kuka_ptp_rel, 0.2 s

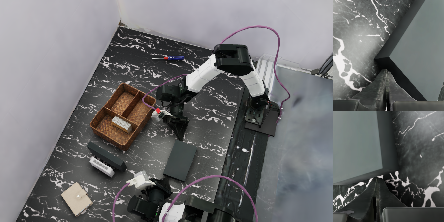R joints 21 119 60 -6 -67 -16, 287 -38 23, -16 92 -36, 72 -14 -68, 0. L joints -2 106 38 10 62 7, 292 148 19, 22 -90 -38, -59 -44 68, 0. Camera 193 420 1166, 14 -44 -89, -95 -31 0

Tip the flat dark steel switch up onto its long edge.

R: PTP_REL {A1 -0.06, A2 -0.12, A3 0.00, A4 -0.10, A5 0.00, A6 -0.07}
L: PTP_REL {A1 0.04, A2 -0.15, A3 -0.01, A4 -0.08, A5 0.03, A6 0.06}
